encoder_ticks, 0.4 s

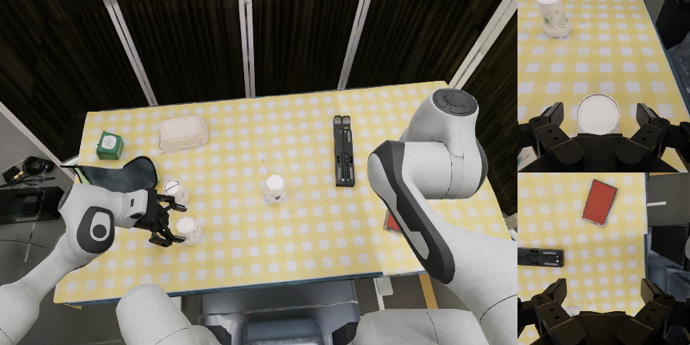R joints -1 -41 -1 -153 0 113 45, 336 -260 313, 2 1 -100, -100 3 -2, 85. L joints 124 69 -76 -152 39 127 46, 338 287 94, 2 -72 -69, -100 -3 1, 85. Camera -45 49 1121, 47 1 -88, -2 -100 -2
2037,1584,2038,309,2048,3336,2558,85,3458,2833,1185,316,2494,3491,2567,85

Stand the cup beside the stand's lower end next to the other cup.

2037,1584,2038,309,2048,3336,2558,85,3417,2814,1222,295,2530,3560,2537,85
